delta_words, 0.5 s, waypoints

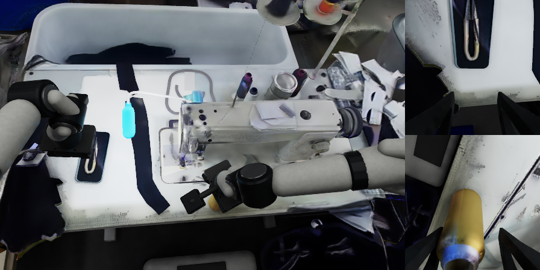R 123 745 192, -1 100 1, -48 -2 87, 58. L -222 685 263, 0 100 -1, 100 0 -3, 44. Camera 827, 9 90 43, 99 -10 0

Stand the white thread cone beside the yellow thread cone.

R right 11 up 80 away 11 tipaway 1 tipright 2 open 1 L right 0 tipaway 0 open 1
